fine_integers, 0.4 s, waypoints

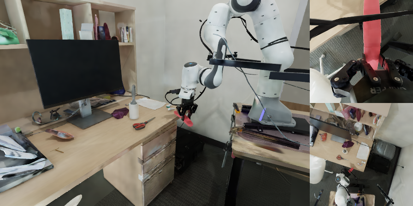R 410 113 51, 4 -9 -100, -71 -71 4, 40. Camera 172 1062 521, 40 -84 -36, -90 -43 0
41018,11310,5077,28354,-11745,1080,4010

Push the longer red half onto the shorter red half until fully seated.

36466,16575,4750,30811,-5089,1460,3
